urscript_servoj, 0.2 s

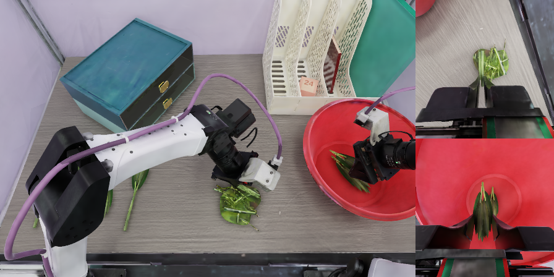R joints -25 80 52 -46 -29 -55, 264 -364 94, 42 35 -84, 57 -82 -5, 42. L joints -50 117 89 -48 31 66, 232 -60 73, -27 -50 -82, -87 48 -2, 7. Camera -7 4 707, 50 2 -86, 1 -100 -2
servoj([-0.4432, 1.4009, 0.9086, -0.8071, -0.5144, -0.9638]) # right
rq_move(131) # right
servoj([-0.8650, 2.0403, 1.5526, -0.8332, 0.5475, 1.1464]) # left
rq_move(235) # left

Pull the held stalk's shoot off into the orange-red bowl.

servoj([-0.4427, 1.4292, 0.8601, -0.6929, -0.4969, -0.9680]) # right
rq_move(150) # right
servoj([-0.8751, 2.0573, 1.4997, -0.7883, 0.5559, 1.1437]) # left
rq_move(248) # left
